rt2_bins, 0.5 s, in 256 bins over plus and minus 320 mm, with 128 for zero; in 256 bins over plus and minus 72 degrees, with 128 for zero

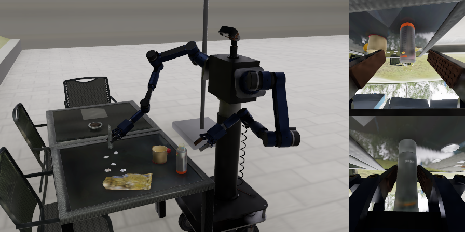R 678 -268 54, 83 30 -47, -34 94 0, 38. L 260 193 140, 83 -4 -56, 4 100 0, 74. Camera 941 1675 922, -32 -88 -34, -94 34 0

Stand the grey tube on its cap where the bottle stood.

0 123 131 136 128 128 128 255 128 128 128 128 128 128 0
